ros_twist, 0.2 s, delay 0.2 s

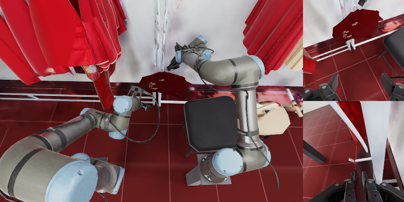R 717 -145 178, -20 71 -68, 96 -1 -28, 18. L 362 62 288, 49 -23 -84, -43 -90 0, 87. Camera -143 14 1205, 49 -2 -87, -3 -100 0

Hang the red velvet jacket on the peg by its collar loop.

right_twist: {linear: {x: 0.003, y: -0.001, z: -0.003}, angular: {x: 0.00, y: 0.00, z: 0.00}}
right_gripper: {position: 0.018}
left_twist: {linear: {x: 0.000, y: 0.000, z: 0.000}, angular: {x: 0.00, y: 0.00, z: 0.00}}
left_gripper: {position: 0.087}
